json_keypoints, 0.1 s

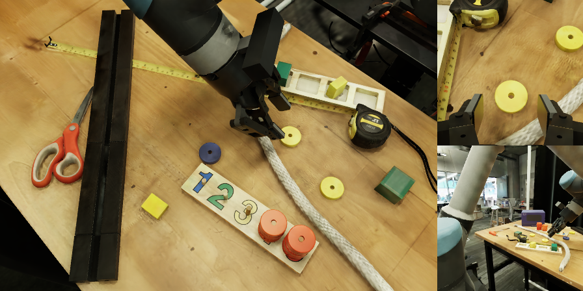R 517 -16 55, -34 51 -79, 83 56 0, 46. Camera 780 149 538, -30 -35 -89, -75 67 -1
{"arm": {"points": [558.2, -77.2, 149.6, 489.7, -33.9, 55.1, 544.7, 2.8, 55.2]}}

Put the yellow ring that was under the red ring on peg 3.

{"arm": {"points": [555.5, -71.2, 141.4, 486.9, -27.8, 47.1, 541.7, 8.9, 47.2]}}
